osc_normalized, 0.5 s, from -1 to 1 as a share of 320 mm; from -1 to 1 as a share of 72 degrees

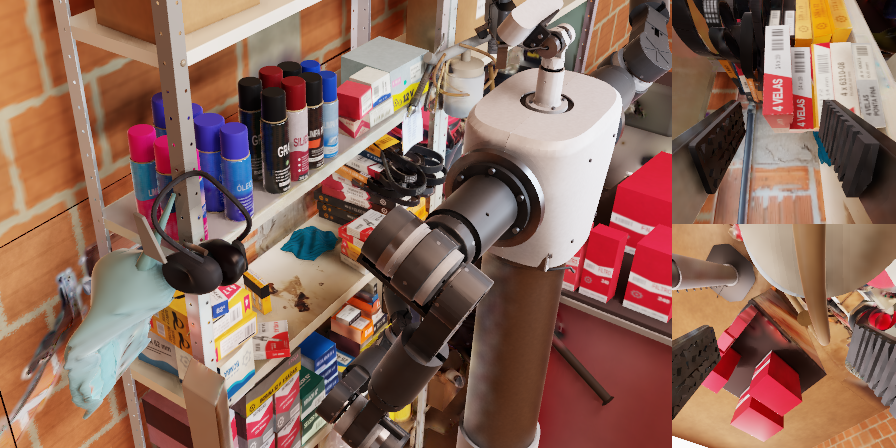R 338 -504 484, -2 0 -100, 65 -76 -1, 80. L 397 -115 107, 68 -73 -1, -1 1 -100, 47. Camera -511 1331 1360, 48 -67 -57, -81 -59 0

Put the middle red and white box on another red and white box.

[0.000, 0.000, 0.000, 0.000, 0.000, 0.000, -1.00, 0.091, -0.083, 0.001, -0.001, -0.010, 0.000, 0.22]
